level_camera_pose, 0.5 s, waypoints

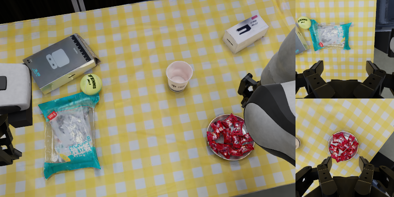R 254 672 264, 1 100 1, 70 1 -72, 56. L -248 559 181, 2 100 2, 16 1 -99, 85. Camera 880, 0 91 41, 100 0 0
R564668316501600501570501428056 L438640295502600502516501401085

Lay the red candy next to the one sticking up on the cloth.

R566701318500600500595500469056
